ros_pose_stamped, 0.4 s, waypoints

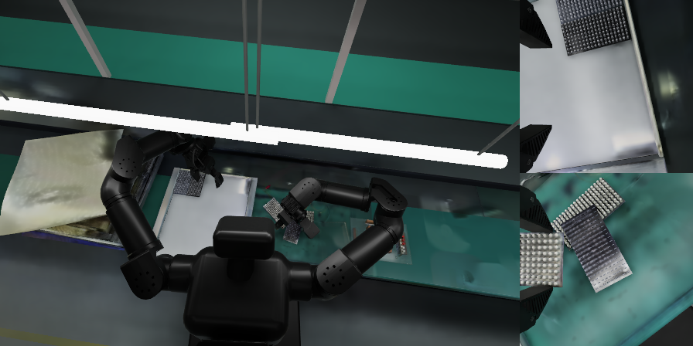R 316 -154 102, 24 2 -97, -69 71 -15, 68. L 452 195 149, -8 -2 -100, -30 -95 5, 91. Camera -147 -40 1260, 52 0 -86, 5 -100 2
right_pose: {position: {x: 0.3164, y: -0.1543, z: 0.1018}, orientation: {x: -0.377, y: 0.918, z: -0.035, w: 0.114}}
right_gripper: {position: 0.0676}
left_pose: {position: {x: 0.4520, y: 0.1952, z: 0.1486}, orientation: {x: 0.987, y: -0.155, z: -0.040, w: 0.017}}
left_gripper: {position: 0.0907}

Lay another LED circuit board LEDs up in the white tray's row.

right_pose: {position: {x: 0.3444, y: -0.1319, z: 0.1103}, orientation: {x: -0.575, y: 0.809, z: -0.049, w: 0.111}}
right_gripper: {position: 0.0562}
left_pose: {position: {x: 0.4302, y: 0.1630, z: 0.1808}, orientation: {x: 0.982, y: -0.182, z: -0.014, w: 0.049}}
left_gripper: {position: 0.0905}
